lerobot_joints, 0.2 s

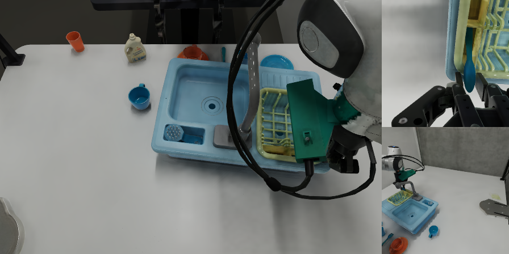R joints -1 60 26 -80 -19 138 -57, 690 262 121, 1 17 -99, -99 10 1, 25. Camera 867 -19 590, -46 0 -89, 1 100 0
{"j1.pos": -1.5, "j2.pos": 59.9, "j3.pos": 25.7, "j4.pos": -79.9, "j5.pos": -19.3, "j6.pos": 137.6, "j7.pos": -57.2, "grip.pos": 28}

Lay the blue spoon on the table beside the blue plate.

{"j1.pos": -1.9, "j2.pos": 59.0, "j3.pos": 25.9, "j4.pos": -81.3, "j5.pos": -19.4, "j6.pos": 138.6, "j7.pos": -57.1, "grip.pos": 0}
